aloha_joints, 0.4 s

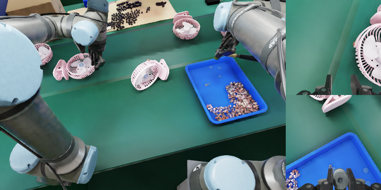R joints -87 -92 -110 -66 108 -79, 493 -330 213, 5 34 -94, 99 -15 0, 24. L joints -92 -98 -113 -68 106 -134, 453 236 134, -14 31 -94, 77 63 10, 32. Camera -90 -110 776, 52 12 -85, 12 -99 -6
[-1.599, -1.705, -1.973, -1.180, 1.858, -2.333, 0.37, -1.522, -1.605, -1.915, -1.149, 1.890, -1.374, 0.27]

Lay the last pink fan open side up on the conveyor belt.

[-1.950, -1.606, -2.026, -1.191, 2.028, -2.214, 0.36, -1.522, -1.605, -1.914, -1.149, 1.890, -1.374, 0.00]
